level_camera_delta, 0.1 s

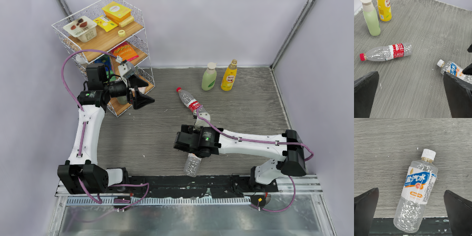R 73 785 336, 0 73 69, 100 4 -3, 87. L -122 610 474, 92 19 33, 35 -9 -93, 86. Camera 959, -1 87 50, 100 1 0

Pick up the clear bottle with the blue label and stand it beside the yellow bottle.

R509494488497504495501 L512485497510511498501
